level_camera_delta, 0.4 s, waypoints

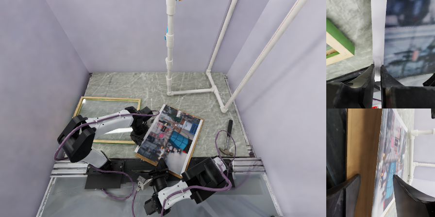R 1 814 138, -34 32 88, 12 -92 38, 48. L -121 799 246, 9 99 -12, 91 -13 -38, 8. Camera 855, 2 86 52, 100 -2 0

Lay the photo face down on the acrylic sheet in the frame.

R493501502502499504452 L500500500500500500492
